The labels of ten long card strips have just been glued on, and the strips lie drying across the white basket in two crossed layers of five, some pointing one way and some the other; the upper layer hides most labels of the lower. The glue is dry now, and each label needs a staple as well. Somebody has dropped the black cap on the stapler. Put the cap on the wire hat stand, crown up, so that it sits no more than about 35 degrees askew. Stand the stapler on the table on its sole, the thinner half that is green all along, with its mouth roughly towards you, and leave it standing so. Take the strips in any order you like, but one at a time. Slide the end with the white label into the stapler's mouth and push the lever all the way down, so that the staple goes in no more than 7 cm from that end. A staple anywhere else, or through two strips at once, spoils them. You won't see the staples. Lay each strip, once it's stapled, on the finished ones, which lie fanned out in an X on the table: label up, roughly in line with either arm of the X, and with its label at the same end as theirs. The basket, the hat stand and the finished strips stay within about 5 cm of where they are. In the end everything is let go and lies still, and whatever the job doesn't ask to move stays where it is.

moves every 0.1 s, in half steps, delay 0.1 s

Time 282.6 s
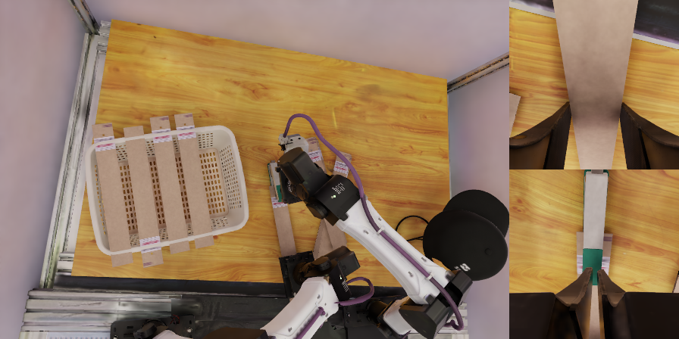C577 R561693265491596527598503521005 L566707214502599484402499482043

R585482509494510494500 L498500496
R574478506498506496500 L498500496
R581472507498506498500 L501496482496502500490
R583470509500506500500 L502492468
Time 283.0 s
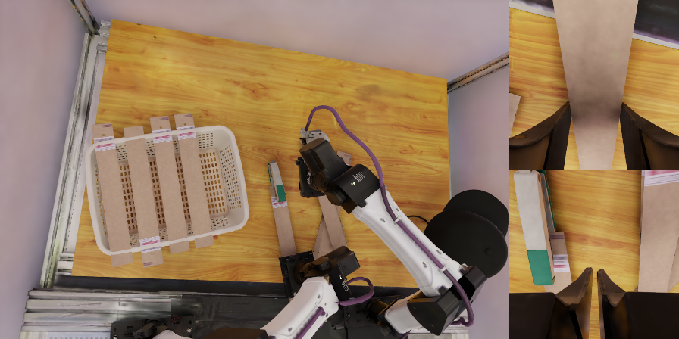C577 R573692268497597524599500515005 L566707214502599484402499482043

R570476506498506500500 L504492464
R574478506498506500500 L509488443494504498490
R574478506498506502500 L516484425490504499490
R560484500 L516484429490504499490
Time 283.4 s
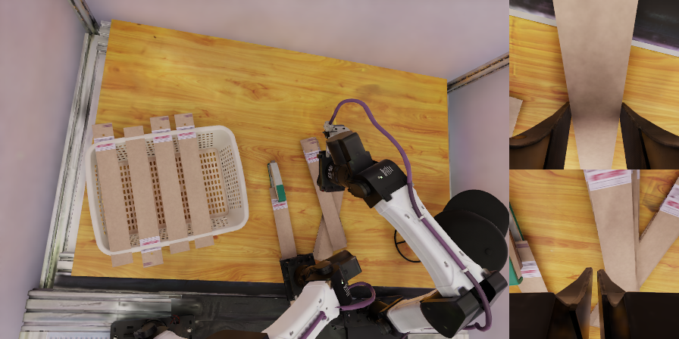C577 R587689271498597524600499509005 L567707211501599486402498482043

R568480504496504502500 L525480418488502497490
R570478506498504502500 L531474416488500497490
R552484499 L524474438490498497490
R556480501498504502500 L545460455492498496490
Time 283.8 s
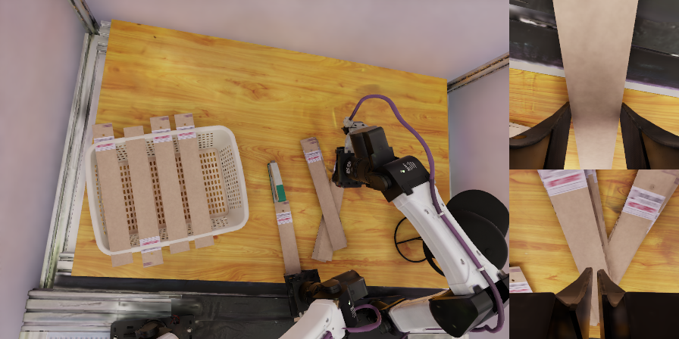C577 R598687274499597524600500504005 L570707199500598482401497485043

R556480501498502502500 L567446478496498494490
R544484497 L570446490498498494490
R548482499498502502500 L561450518499496490490
R548480501498504502500 L545456541499496488490
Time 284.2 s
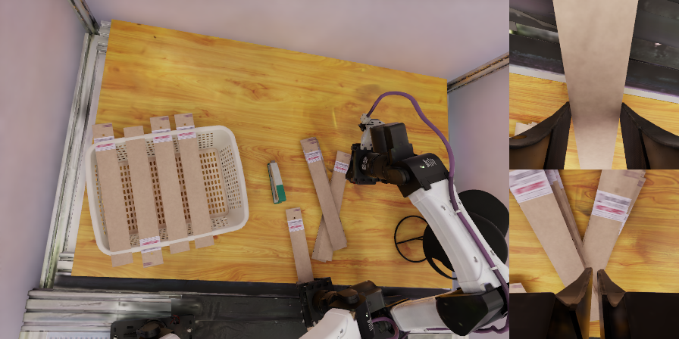C577 R605686275500597524600500501005 L578703197502598481401499484043

R540480500 L537460552501496488490
R538478502 L540460572503496482490
R534476506500502502500 L539462586505498478490
R533474508 L542464594507500476490
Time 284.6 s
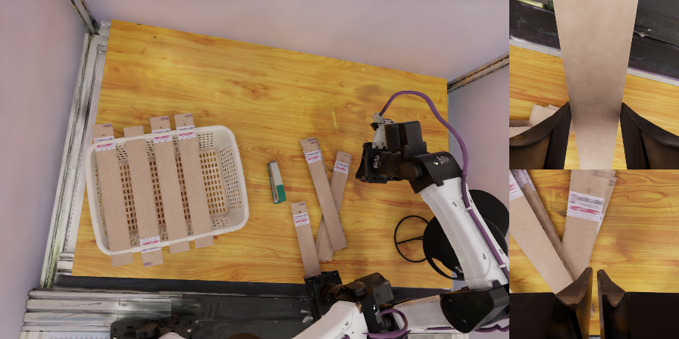C577 R613686275501598522600499498005 L582700203506598482402502480043

R531472510 L546464599506500474490
R529474510504502504500 L552462601508502469490
R525478511 L554462601508502467490
R519478509 L554460601510504467490
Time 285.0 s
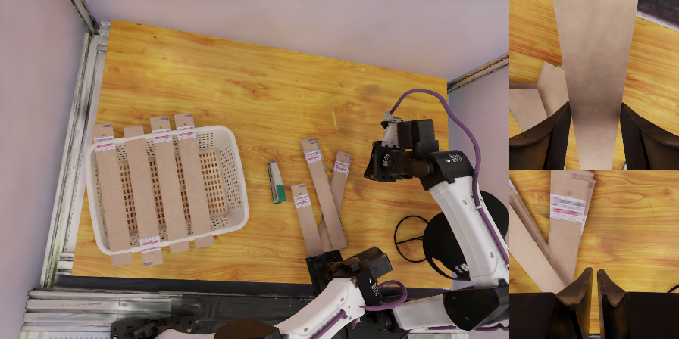C577 R618685276502598521600499496005 L584699216513598484403509476043

R515478509502500504500 L558458605512502465490
R511478509 L560456605512502465490
R508480508 L560454605512502465490
R508484508 L558454605512502465490
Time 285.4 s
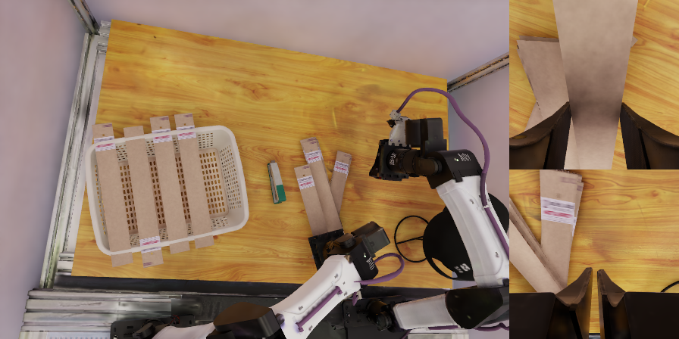C577 R621683277502597522600499495005 L589698232524596487406520474043

R506488506500500502500 L554454597512504467490
R504488506 L545458576510504471490
R502488506 L542460564511504475490
R502490506 L541462556511504475490
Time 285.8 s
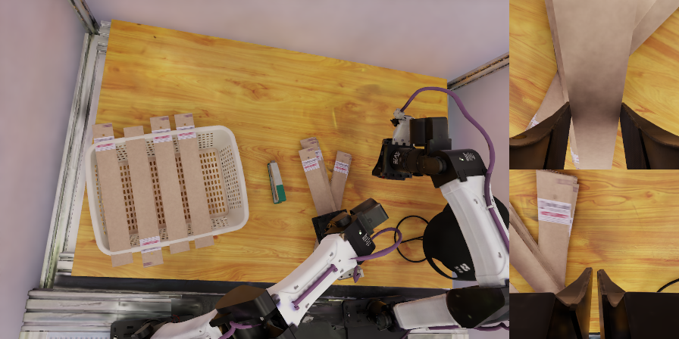C577 R623683277502597522600499495005 L592697242531594490408527473043

R504492506 L541462554511504475490
R504492506 L535464554511504477490
R502492506 L531462548511504479490
R500492506 L530466540511504481490
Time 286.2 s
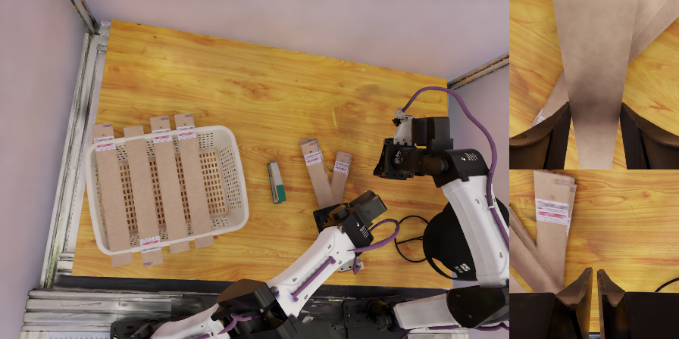C577 R624682277502597522600499495005 L594698247535593491409532473043

R498492506 L530470530511504481490
R500492506 L530476526509504483490
R500494506 L528482526509504483490
R500496504 L522490525507504486490
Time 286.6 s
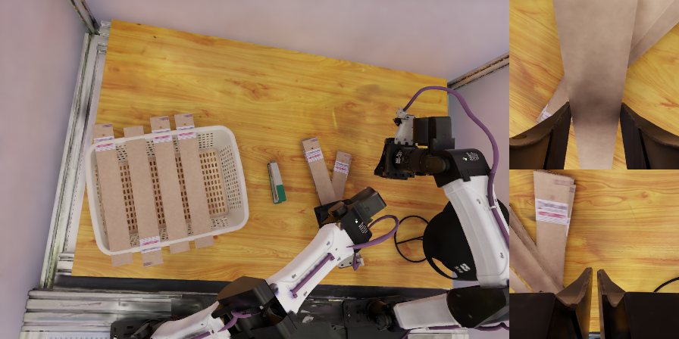C577 R624682278502597523600499495005 L595698248537592492410534474043

L519490521507504488490
R498504498 L515488521505504490490
R500506500 L515484519505504490490
R500506500 L515482519505504490515
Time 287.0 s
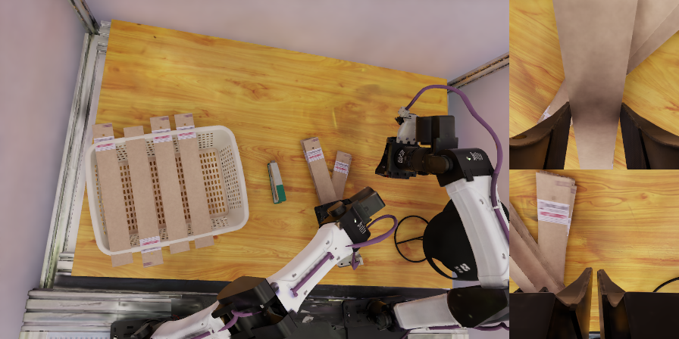C577 R624681278501597523600500495005 L596699249538592492410535474043

R500506502 L515478521505504490515
L515476521505502488514
L515476519505502490500
L515476517505502490500
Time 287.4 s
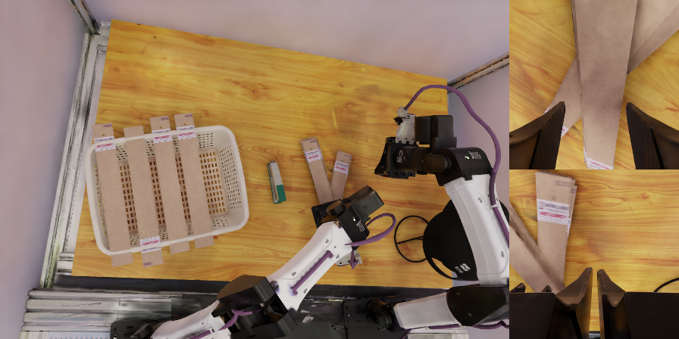C577 R624681278501598522600500495005 L596699250539592492410536475056

L513478509506502492500
L510484503504502496500
L504492500
L502492498
